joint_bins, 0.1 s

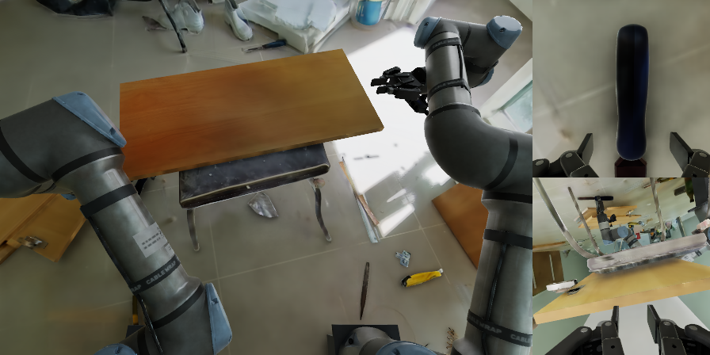R joints -105 -157 -27 -177 155 12, 674 -320 468, -17 99 0, -96 -17 22, 36. L joints -56 -152 -92 -27 90 -138, 614 498 17, 0 0 -100, 15 99 0, 87. Camera 104 2 1027, 45 -1 -89, 0 -100 1

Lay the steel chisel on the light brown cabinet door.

128 128 128 128 128 128 105 128 127 128 128 128 128 137
